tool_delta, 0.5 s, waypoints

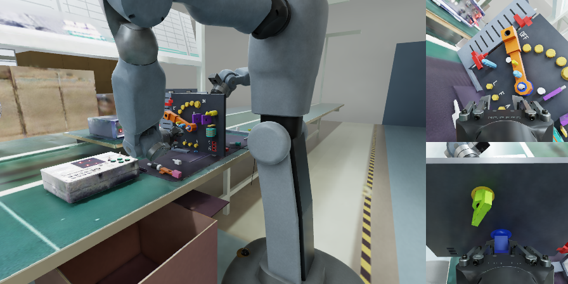R -63 168 976, -45 70 -55, -77 1 64, 24. L -133 200 876, 20 20 96, 63 -78 3, 42. Camera 309, 0 24 97, 100 0 0

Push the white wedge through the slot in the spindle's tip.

R500500500500500500476 L492482488534505522496
